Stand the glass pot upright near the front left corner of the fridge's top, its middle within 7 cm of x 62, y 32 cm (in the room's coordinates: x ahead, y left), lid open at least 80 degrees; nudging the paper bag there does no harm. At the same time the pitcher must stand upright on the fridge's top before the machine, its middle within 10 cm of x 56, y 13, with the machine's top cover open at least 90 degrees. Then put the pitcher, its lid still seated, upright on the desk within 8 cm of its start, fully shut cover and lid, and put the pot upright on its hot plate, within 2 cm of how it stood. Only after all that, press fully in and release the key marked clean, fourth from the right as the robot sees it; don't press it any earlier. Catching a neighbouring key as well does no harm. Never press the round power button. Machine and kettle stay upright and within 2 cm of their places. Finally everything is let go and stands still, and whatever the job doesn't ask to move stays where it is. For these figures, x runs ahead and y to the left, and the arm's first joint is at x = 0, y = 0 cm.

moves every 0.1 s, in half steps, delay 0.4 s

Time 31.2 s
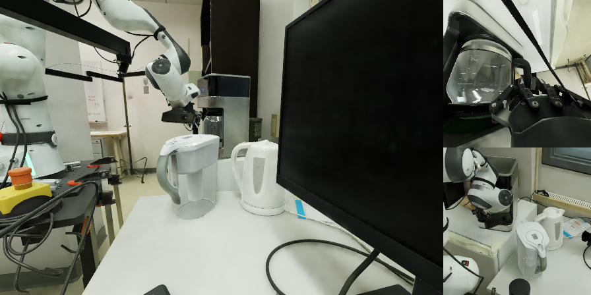C511 R470519495519565573404498527038e379394429

R508522509492502497500
R506520505492502497500
R506516502494502495500
R506514499494502495500
R506514499492500497500
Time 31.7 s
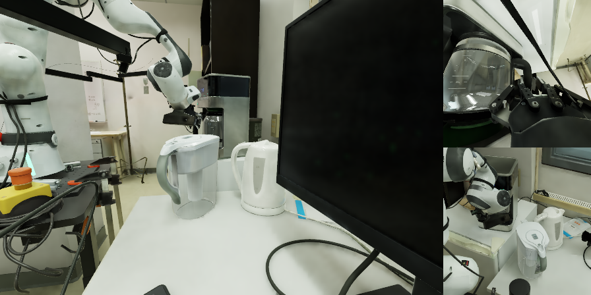C511 R470521497519565573404498527038e381395431

R504514498494500498500
R503512500
R503510500
R504506498
R504502498
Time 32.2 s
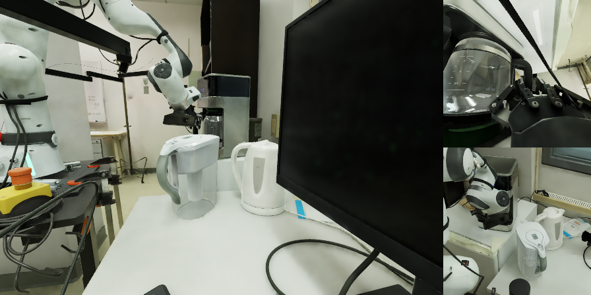C511 R471522498519566573404499527038e381395431

R504498498
hold
hold
hold
R497498500
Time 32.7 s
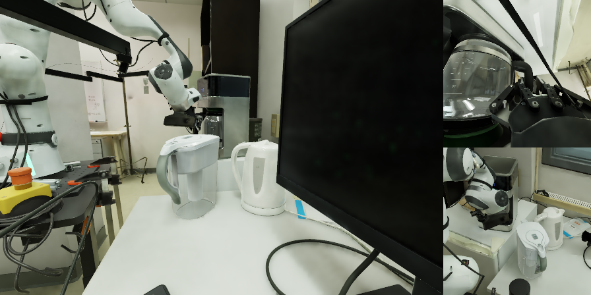C511 R471524498520567572404500527038e382396433

R497498500
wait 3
R497498500500500500462
R497498500500500500462
R497498500500500500465
R497498500500500500475
R497498500500500500480
